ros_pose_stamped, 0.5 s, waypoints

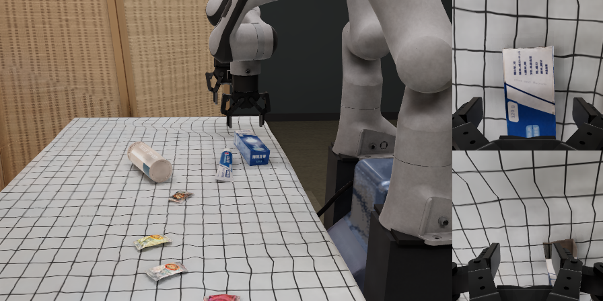R 393 -422 122, 2 40 -92, -100 2 -1, 50. L 331 -279 74, -2 -2 -100, -99 -14 2, 85. Camera 374 1181 438, 1 -96 -29, -100 -1 0
right_pose: {position: {x: 0.3933, y: -0.4221, z: 0.1220}, orientation: {x: -0.685, y: 0.699, z: 0.140, w: 0.149}}
right_gripper: {position: 0.0500}
left_pose: {position: {x: 0.3315, y: -0.2786, z: 0.0736}, orientation: {x: 0.754, y: -0.657, z: 0.000, w: 0.012}}
left_gripper: {position: 0.0850}

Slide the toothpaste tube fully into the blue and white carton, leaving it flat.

right_pose: {position: {x: 0.3943, y: -0.4235, z: 0.1175}, orientation: {x: -0.686, y: 0.696, z: 0.149, w: 0.152}}
left_pose: {position: {x: 0.3255, y: -0.2763, z: 0.0430}, orientation: {x: 0.757, y: -0.654, z: -0.002, w: 0.000}}
